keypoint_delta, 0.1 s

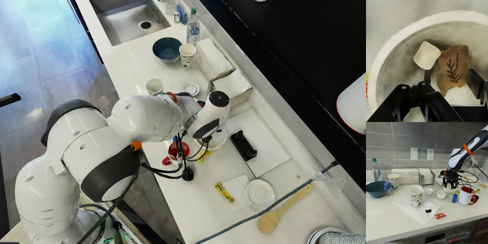R 127 914 390, 2 100 3, 50 -4 86, 49. Camera 927, 0 89 45, 100 0 0

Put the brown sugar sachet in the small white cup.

R501500500502499504497500497
